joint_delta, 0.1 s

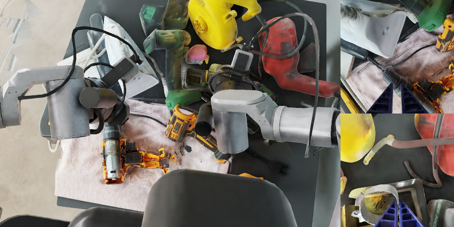R joints -74 -34 97 -95 -25 70 24, 447 -106 58, 63 -10 -77, -16 -99 0, 5. L joints -61 77 -67 -133 62 65 48, 314 175 176, 25 -18 -95, -59 -81 0, 13. Camera 125 27 1145, 18 2 -98, 12 -99 0

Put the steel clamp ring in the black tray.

R504500498501492496494495 L500500500500500500500499
